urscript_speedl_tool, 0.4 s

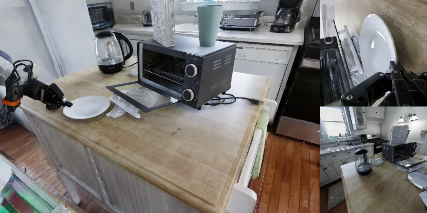R -384 356 615, 87 47 -16, -46 88 9, 4. Camera 378, -3 53 85, 100 5 0

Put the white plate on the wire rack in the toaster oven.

speedl(in_tool([0.011, -0.018, -0.017, 0.00, 0.00, 0.00]), a=5)
rq_move(254)
